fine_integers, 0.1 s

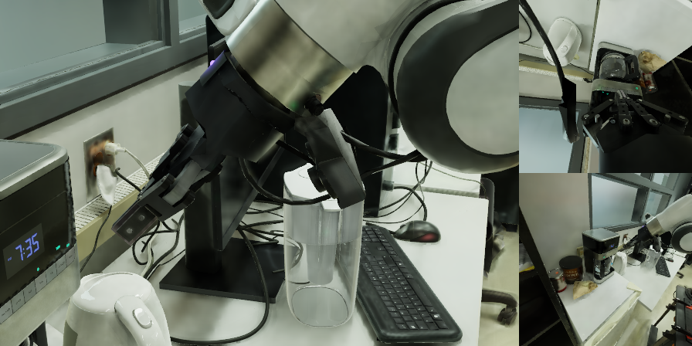R 614 46 317, 67 5 -74, -11 99 -3, 0. Camera 441 528 543, 13 -93 -34, -99 -14 0
61426,4587,31749,-1446,24067,160,0

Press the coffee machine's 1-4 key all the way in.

63151,4774,28511,-1554,24077,80,27
